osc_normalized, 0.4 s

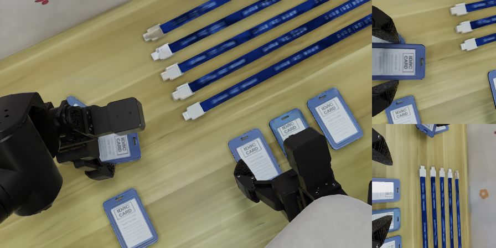R 265 -142 131, 64 0 -77, -1 -100 -1, 87. L 401 95 48, -6 -24 -97, -96 27 -1, 68. Camera 192 41 1020, 18 -9 -98, -44 -90 0

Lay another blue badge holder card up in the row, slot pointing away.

[0.000, 0.000, -0.002, -0.001, 0.001, 0.002, -0.91, -0.137, -0.062, 0.007, 0.005, 0.002, 0.447, -0.22]
